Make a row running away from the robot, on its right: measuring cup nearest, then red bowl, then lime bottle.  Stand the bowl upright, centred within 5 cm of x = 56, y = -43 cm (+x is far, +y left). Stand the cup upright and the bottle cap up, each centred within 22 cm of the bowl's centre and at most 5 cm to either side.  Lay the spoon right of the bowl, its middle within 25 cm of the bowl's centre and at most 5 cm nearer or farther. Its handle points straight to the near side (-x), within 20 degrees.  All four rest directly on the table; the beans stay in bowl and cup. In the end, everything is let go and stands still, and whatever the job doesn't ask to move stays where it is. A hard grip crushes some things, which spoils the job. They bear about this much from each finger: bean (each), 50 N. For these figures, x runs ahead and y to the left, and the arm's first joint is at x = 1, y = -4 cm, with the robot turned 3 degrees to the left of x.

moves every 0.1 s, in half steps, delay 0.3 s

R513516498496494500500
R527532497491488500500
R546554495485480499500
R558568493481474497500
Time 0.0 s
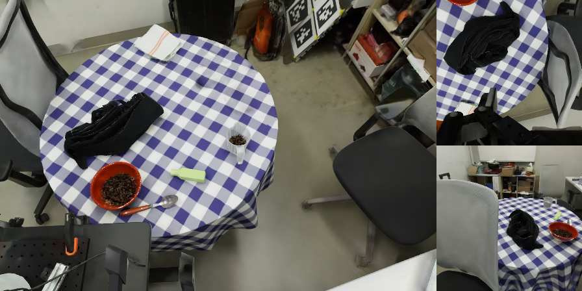C563 R377603350495597522400495500087e379522217

R563572493481472497500
R566574493480470496500
R566572493478470495500
R567572494478468495500
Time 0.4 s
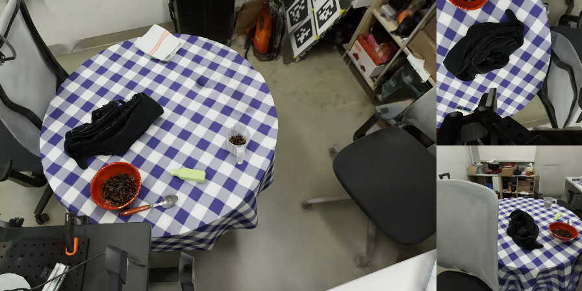C563 R382610349493599516400495492087e380522221

R553550499482476495500
R556548501483476493500
R561550501481474492500
R569558499480470491500
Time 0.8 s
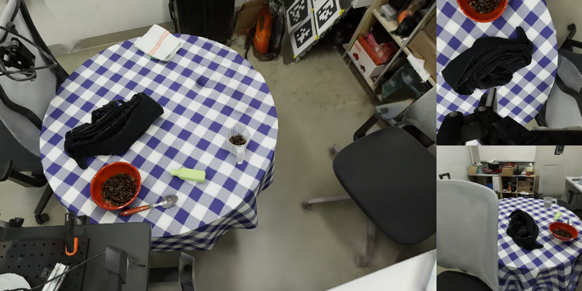C563 R391622347493600506402495479087e381520230

R556546501483476493500
R560550503483476493500
R563552502482474490500
R572560503481470489500
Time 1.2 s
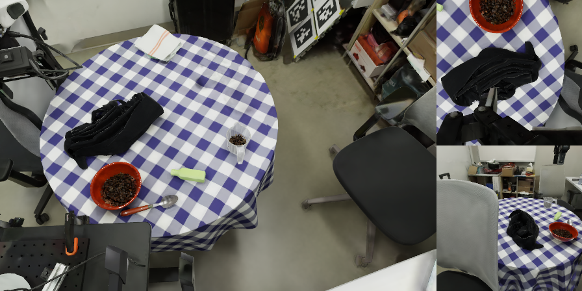C563 R398631346496600497405496468087e382520238

R560546503484478491500
R562552507487476491500
R567554507485474490500
R573562508486470488500
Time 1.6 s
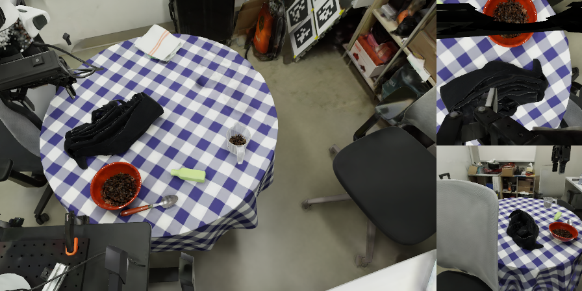C563 R405640345501599489410496457087e383521247

R560550510490478490500
R562554511490476490500
R565558510488474489500
R575564509487470486500
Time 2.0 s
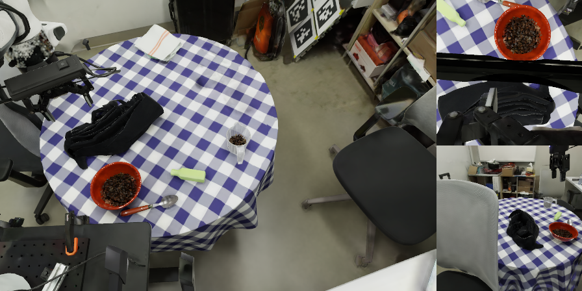C563 R413649343507598482415496447087e383522256

R560550510490478490500
R563554509491476488500
R567558511491474488500
R575564509490470485500
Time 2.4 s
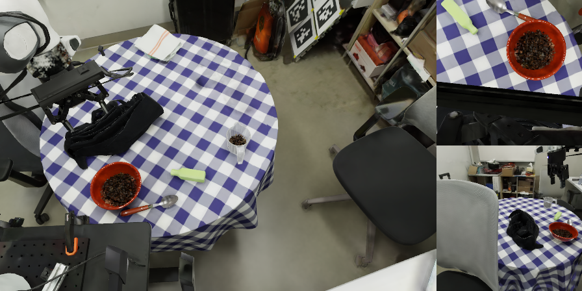C563 R419656343514596477421497439087e384524263

R561552509491478488500
R563554509491476488500
R567558511492474486500
R574564511490470485500
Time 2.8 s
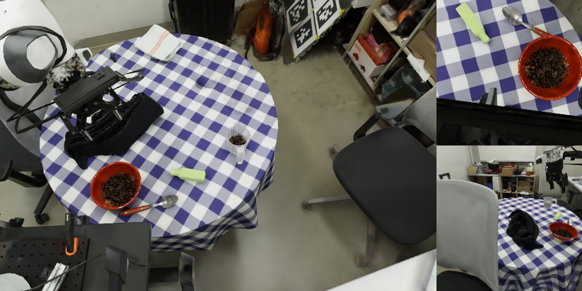C563 R428666342523594474429498429087e385528272

R560552510492476489500
R560556510493476487500
R567558511493474485500
R574566511492470482500
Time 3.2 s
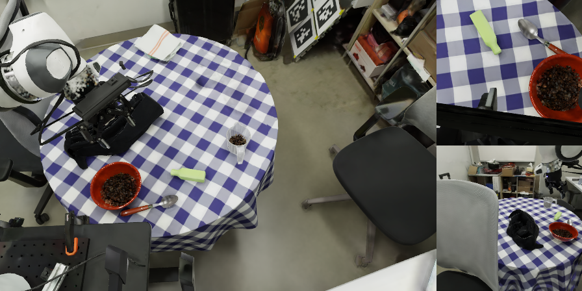C563 R436675341532590472438498421087e386533280

R558552511494478485500
R558556511494480485500
R560558515496478482500
R569566515497474480500
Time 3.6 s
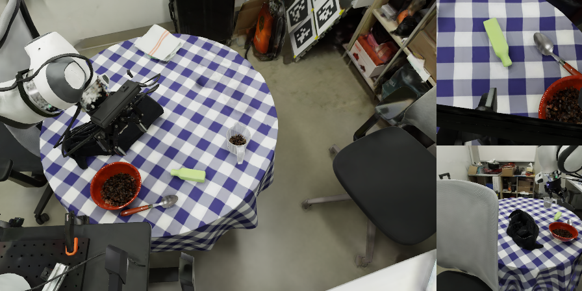C563 R443683340540587473448498415087e386537286

R554554514498480483500
R555558512498480483500
R560560515499478481500
R562560516500476479500
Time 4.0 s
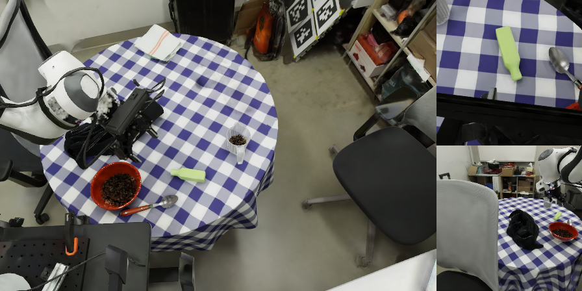C563 R452693339550583475460497409087e387545295

R553552515501480482500
R547546514501482485500
R542540519501484485500
R538534518502486488500
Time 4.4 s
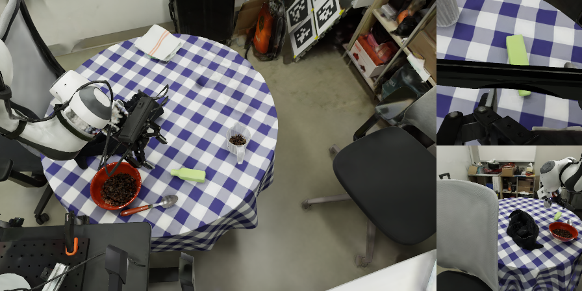C563 R459701339559578479470497405087e385553302

R533528518504488489500
R530524516503490490500
R525516516504492493500
R521514516504492493500
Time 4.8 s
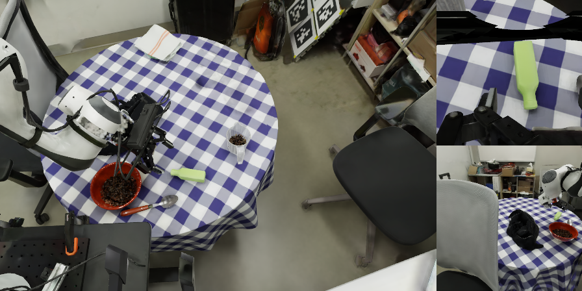C563 R463707338564575482476497403087e383560307

R521512516504492493500
R520514513504494493500
R520514513504494493500
R517512514505494496500
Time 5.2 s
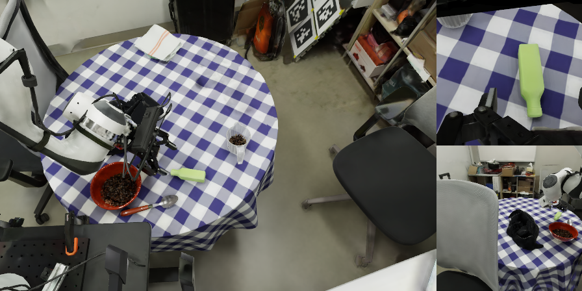C563 R467710339567573485481498402087e382565310

R513508514505496496500
R510502515505498498500
R506500515
R506498515
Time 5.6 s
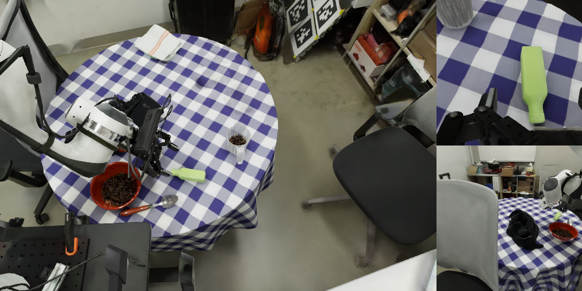C563 R468712339569571487483498401087e381568312

R507498513
R506498510
R503500506
hold
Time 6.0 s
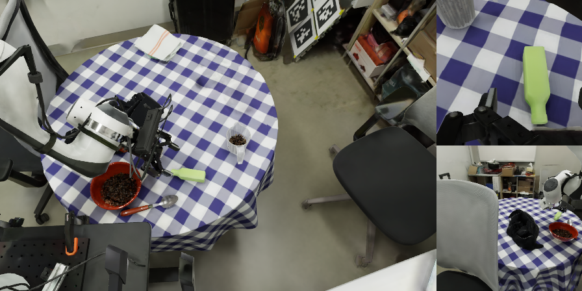C563 R469712339569571488484499401087e380569312

hold
hold
hold
hold
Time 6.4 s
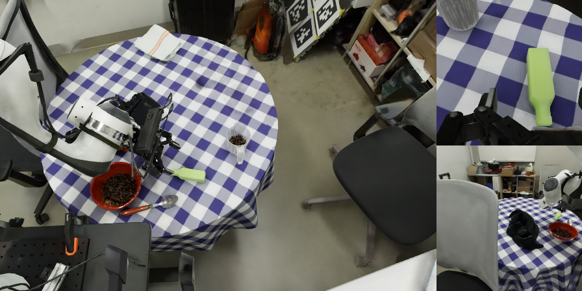C563 R469712340569571489484500401087e381570312

hold
R508512498
R515526497
R525548496500498500500
R534564496
R537570495
R538568498
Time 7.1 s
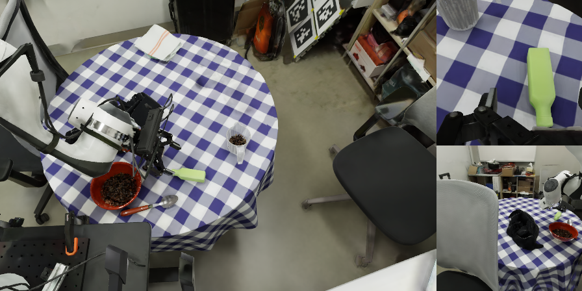C563 R470714340570571489484500401087e381572313

R531554501
R525542505
R518528505
R511520504
